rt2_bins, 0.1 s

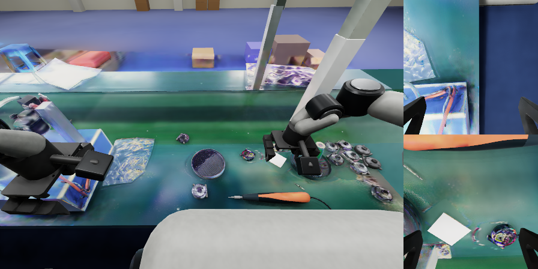R 351 -187 122, 0 -1 -100, 2 100 -1, 89. L 206 327 216, -1 -1 -100, -100 1 1, 89. Base. Camera 64 60 528, 69 1 -72, 1 -100 -1

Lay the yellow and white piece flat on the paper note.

0 128 128 128 128 128 128 2 128 128 128 128 128 128 3 132 129 128
